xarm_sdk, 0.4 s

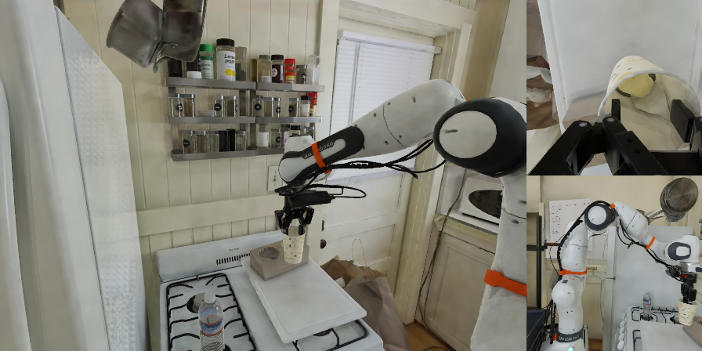R 579 -67 255, 4 -3 -100, 38 92 -1, 50. Camera 28 553 659, 74 -64 -23, -65 -76 1
arm.set_servo_cartesian([579.3, -66.7, 254.7, -179.3, 2.7, 157.5])
arm.set_gripper_position(494)

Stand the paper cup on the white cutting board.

arm.set_servo_cartesian([536.3, -74.0, 215.7, -180.0, 3.9, 158.9])
arm.set_gripper_position(493)
